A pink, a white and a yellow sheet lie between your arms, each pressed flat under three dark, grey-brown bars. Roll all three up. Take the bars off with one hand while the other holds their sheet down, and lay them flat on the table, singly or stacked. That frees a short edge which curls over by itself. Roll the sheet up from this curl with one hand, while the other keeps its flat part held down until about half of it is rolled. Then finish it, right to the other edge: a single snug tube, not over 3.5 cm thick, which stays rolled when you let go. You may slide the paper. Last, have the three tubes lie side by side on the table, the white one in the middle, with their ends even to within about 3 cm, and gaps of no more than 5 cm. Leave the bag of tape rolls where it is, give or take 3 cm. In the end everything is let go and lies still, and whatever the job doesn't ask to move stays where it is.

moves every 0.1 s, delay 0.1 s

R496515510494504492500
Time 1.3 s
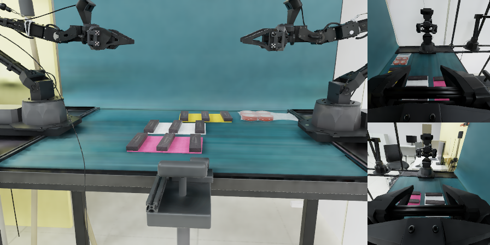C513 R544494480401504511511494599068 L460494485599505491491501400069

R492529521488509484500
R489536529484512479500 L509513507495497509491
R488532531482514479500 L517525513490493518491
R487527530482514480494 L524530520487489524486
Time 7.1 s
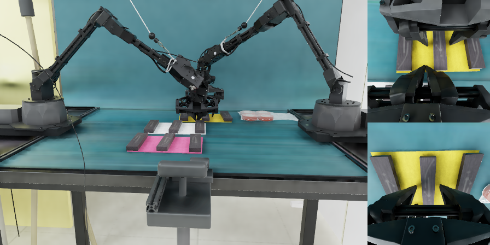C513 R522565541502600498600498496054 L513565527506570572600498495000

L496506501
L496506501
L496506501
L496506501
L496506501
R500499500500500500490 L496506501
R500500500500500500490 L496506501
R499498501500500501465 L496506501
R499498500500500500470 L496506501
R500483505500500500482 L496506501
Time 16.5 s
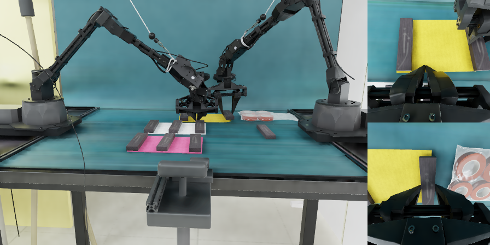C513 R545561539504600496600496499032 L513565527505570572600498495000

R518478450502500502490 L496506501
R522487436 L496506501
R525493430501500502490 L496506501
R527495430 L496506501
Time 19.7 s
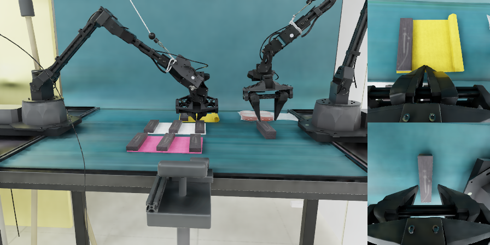C513 R567555488506600497600494496045 L513565527505570572600498495000

R487491570499507497500 L496506501
R484493571500505498500 L496506501
R481493571500504499500 L496506501
R474493570 L496506501
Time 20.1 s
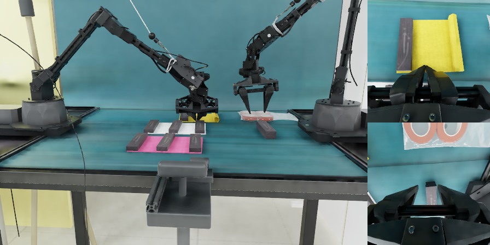C513 R563554511511599493599488491045 L513565527505570572600498495000

R469493568501501500500 L496506501
R460493561501500501505 L496506501
R453492556502500502505 L496506501
R444491546502499503500 L496506501
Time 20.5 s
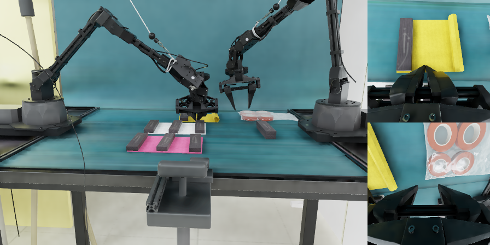C513 R553555528513599491599486490048 L513565527505570572600498495000

R439490538503499504500 L496506501
R433489527503498505500 L496506501
R429489519503497506500 L496506501
R427488512504497507500 L496506501
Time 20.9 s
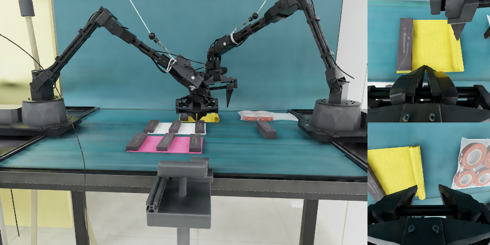C513 R531556540512599492599488493050 L513565527505570572600498495000

R427487509505498508500 L496506501
R427486506505498509500 L496505501
R428484504505498509500 L496506501
R452482505504498507500 L496506501
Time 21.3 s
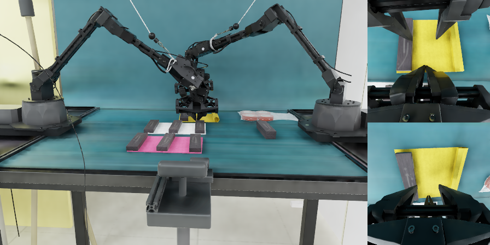C513 R510558541508600495600492495050 L513565527505570572600498495000

R475480506504499506500 L496506501
R490479509503501505500 L496505501
R495479511503502505500 L496506501
R495480511503501505500 L496505501
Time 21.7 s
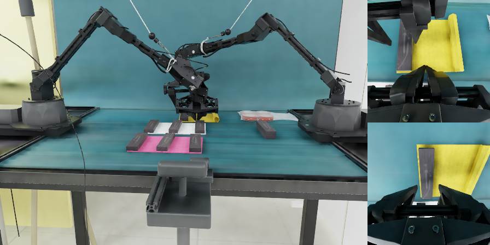C513 R501559539506600495600494498050 L513565527505570572600498495000

R496480510503501505500 L496506501
R497480509503501504500 L496506501
R497483507502501503500 L496506501
R498485504502500503500 L496506501
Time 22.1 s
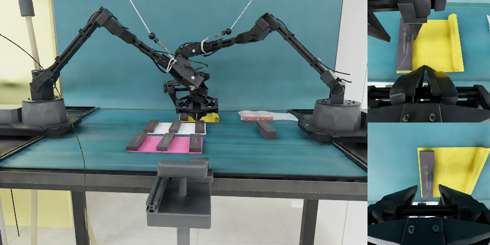C513 R501556542504600497600496497050 L513565527505570572600498495000

R499491501 L496505501
R500495500 L496506501
R502501499 L496506501
R502503499 L496505501
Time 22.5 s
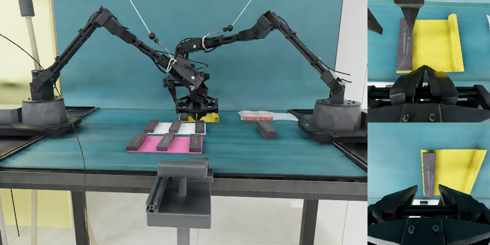C513 R500553542502600498600498496050 L513565527505570572600498495000

R501502499 L496506501
L496506501
L496505501
L496506501
L496506501
L496506501
L496506501
L496506501
R501511500 L496506501
R502521498 L496506501
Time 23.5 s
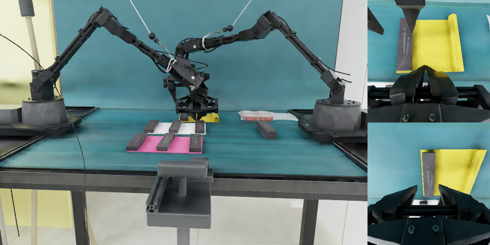C513 R500554542502600498600498496050 L513565527505570572600498495000

R501528498 L496506501
R502531498500499499500 L496506501
R502529498 L496506501
R502528498 L496505501
